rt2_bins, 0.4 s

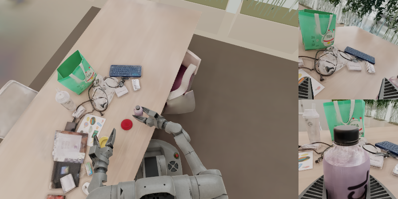R 531 59 127, 60 72 -35, 76 -65 -1, 70. L 353 258 272, 93 -1 -37, 11 -95 30, 119. Camera -6 8 1378, 45 -3 -89, -10 -99 -2

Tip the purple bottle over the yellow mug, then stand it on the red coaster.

0 111 163 131 122 119 150 193 128 128 128 128 128 128 3
